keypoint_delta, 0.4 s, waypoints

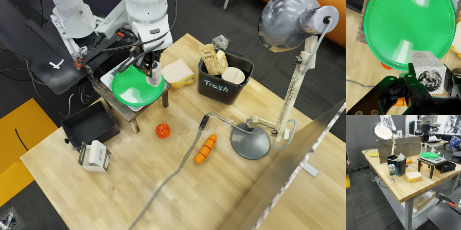R -63 531 432, -4 100 4, 46 -2 89, 39. Camera 805, 0 89 46, 100 0 0

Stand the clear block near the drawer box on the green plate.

R443496509518500533489502462
